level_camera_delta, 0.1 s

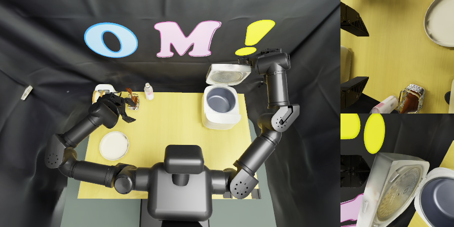R 423 881 702, -30 74 60, -90 0 -44, 0. L -215 1029 418, 45 89 4, -8 0 100, 90. Camera 1283, 0 93 38, 100 0 0

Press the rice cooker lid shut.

R499500496500500500500 L500500500500500500499
